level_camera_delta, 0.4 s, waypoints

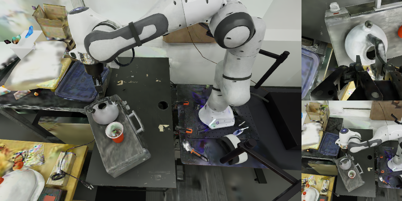R -239 581 449, -3 98 -18, 30 -17 -94, 33. Camera 950, 0 83 56, 100 0 0

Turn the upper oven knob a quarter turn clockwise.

R560520570453550498493
